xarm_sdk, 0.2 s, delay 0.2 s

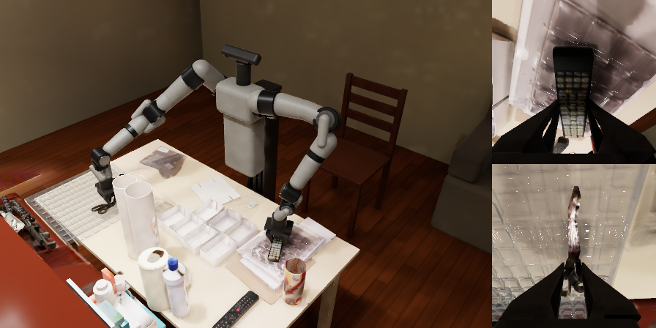R 512 -351 47, 1 -1 -100, 10 100 -1, 28. L 230 354 60, 0 0 -100, -45 89 0, 43. Base. Camera 1223 1061 1254, -62 -54 -56, -66 75 0
right.set_servo_cartesian([512.1, -350.6, 47.5, -179.6, 0.4, 174.4])
right.set_gripper_position(268)
left.set_servo_cartesian([230.0, 354.0, 60.1, 179.9, 0.1, -153.1])
left.set_gripper_position(407)
base.move(0.0, 0.0, 0.0)

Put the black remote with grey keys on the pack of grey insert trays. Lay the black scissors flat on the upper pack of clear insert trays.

right.set_servo_cartesian([509.9, -345.1, 44.0, -179.7, -0.2, 174.9])
right.set_gripper_position(178)
left.set_servo_cartesian([230.2, 354.2, 59.3, 180.1, 0.2, -153.1])
left.set_gripper_position(337)
